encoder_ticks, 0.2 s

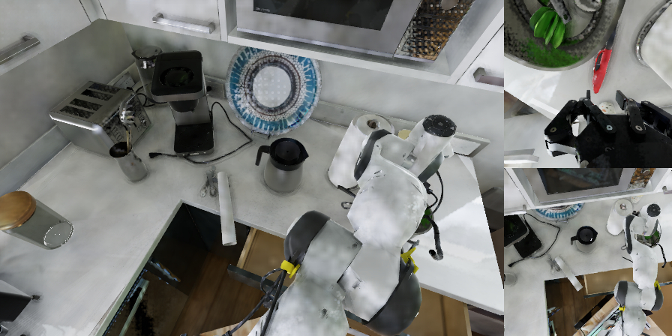R joints -54 41 -2 -73 0 137 1, 474 -691 105, 20 -33 -92, 84 55 -2, 55. Camera 95 -42 815, 57 -13 -81, -21 -98 0
1432,2510,2031,1217,2045,3604,2054,55

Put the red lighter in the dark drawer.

1432,2522,2031,1198,2049,3637,2057,55
